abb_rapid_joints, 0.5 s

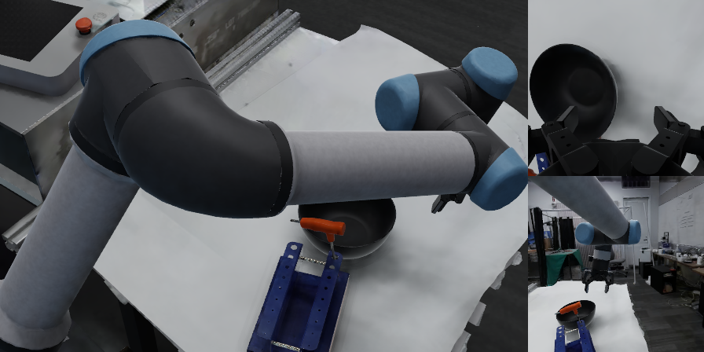R joints -201 -56 77 -101 -81 -49, 676 -79 131, -11 21 -97, 43 -87 -24, 85. Camera -60 -436 999, 50 47 -72, 68 -73 0
MoveAbsJ [-201.4,-55.6,77.2,-101.1,-80.9,-48.8], vmax, fine, tool0;
g_MoveTo 84.9;

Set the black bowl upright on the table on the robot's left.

MoveAbsJ [-201.1,-54.5,81.7,-106.7,-80.8,-48.5], vmax, fine, tool0;
g_MoveTo 39.3;
